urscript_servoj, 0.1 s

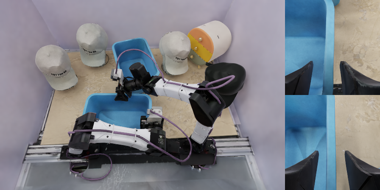R joints 47 98 67 1 -37 -16, 251 103 175, 2 91 -41, 99 -6 -8, 46. L joints -97 115 96 -82 -65 -99, 98 -66 174, 91 -3 -42, -5 -100 -4, 46. Camera -171 -28 893, 50 -1 -87, -4 -100 -1
servoj([0.8214, 1.7146, 1.1719, 0.0097, -0.6527, -0.2724]) # right
rq_move(125) # right
servoj([-1.6874, 2.0021, 1.6782, -1.4247, -1.1411, -1.7211]) # left
rq_move(126) # left

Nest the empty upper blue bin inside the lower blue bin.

servoj([0.8225, 1.7150, 1.1730, 0.0087, -0.6611, -0.2642]) # right
rq_move(255) # right
servoj([-1.6871, 2.0082, 1.6868, -1.4355, -1.1413, -1.7175]) # left
rq_move(254) # left
